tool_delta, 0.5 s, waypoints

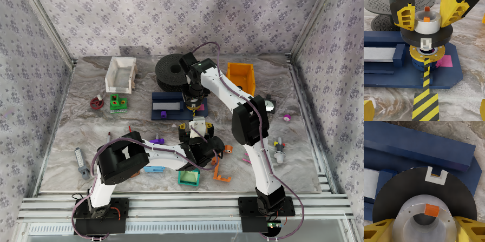R 39 848 599, -7 97 24, 96 1 27, 42. L 41 851 461, -4 33 94, 100 -2 5, 80. Camera 947, -1 87 49, 100 1 0

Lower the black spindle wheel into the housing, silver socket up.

R500503502499501500487 L500500500500500500499
